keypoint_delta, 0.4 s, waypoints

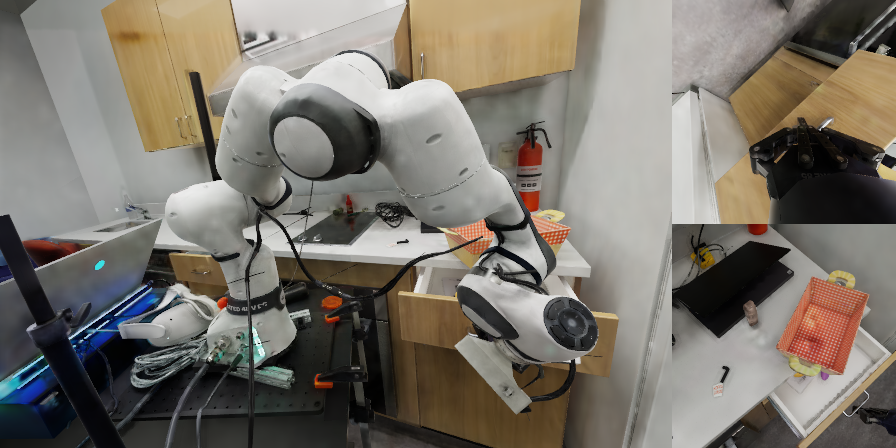R 305 512 554, 7 72 69, -51 -57 64, 0. Camera 573, -4 27 96, 99 13 0

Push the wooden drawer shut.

R538496579502493508508497502
